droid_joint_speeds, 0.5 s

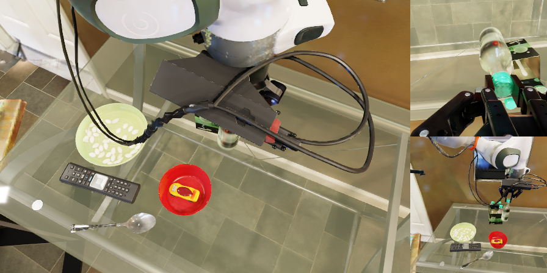R joints 1 25 2 -88 9 119 -57, 709 68 258, 9 16 -98, -83 56 1, 26. Camera 639 -186 633, 3 45 -89, 100 -7 0

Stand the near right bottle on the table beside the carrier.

[-0.01, 0.14, 0.01, -0.05, 0.01, 0.18, -0.04, 1.00]
